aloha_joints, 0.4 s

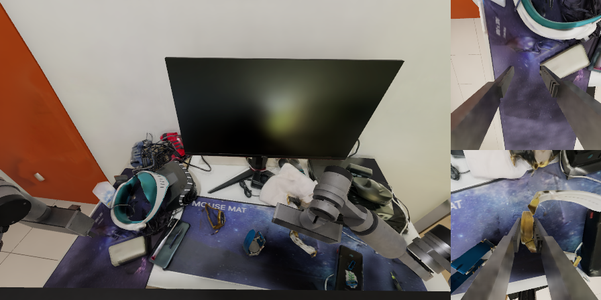R joints 145 -77 -140 -105 35 123 80, 439 -223 88, 32 -13 -94, -39 -92 0, 15. L joints -96 -68 102 -138 -27 127 -23, 409 443 112, 17 -2 -99, -14 -99 -1, 40. Torso joints 621. Base. Camera 143 3 716, 73 1 -68, 1 -100 0
[-1.683, -1.195, 1.773, -2.412, -0.471, 2.214, -0.396, 0.44, 2.537, -1.343, -2.442, -1.839, 0.618, 2.143, 1.392, 0.17, 0.621, 0.000, 0.000, 0.000]

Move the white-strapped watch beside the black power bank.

[-1.683, -1.195, 1.773, -2.412, -0.471, 2.214, -0.396, 0.44, 2.527, -1.348, -2.528, -2.014, 0.701, 2.185, 1.460, 0.00, 0.621, 0.000, 0.000, 0.000]
